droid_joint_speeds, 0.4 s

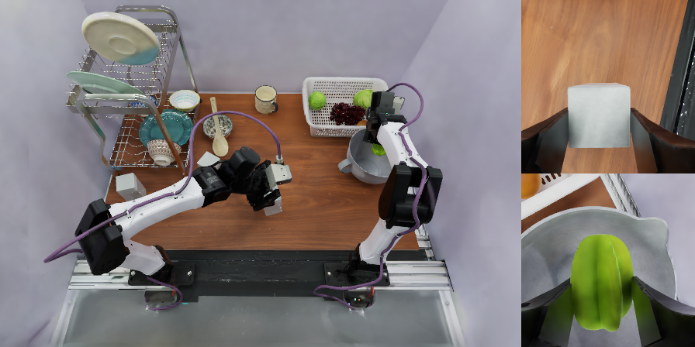R joints -6 103 83 -36 29 10, 417 -426 152, 44 -53 -73, -49 -82 30, 55. L joints -53 81 62 -23 16 17, 205 -29 180, 22 -74 -64, -97 -25 -4, 57. Camera -160 5 965, 48 -1 -88, 0 -100 1

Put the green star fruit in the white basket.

[0.05, 0.18, 0.65, -0.43, -0.06, 0.06, 0.82, 0.16, -0.42, -0.27, -0.05, 0.19, 0.13, 0.81]
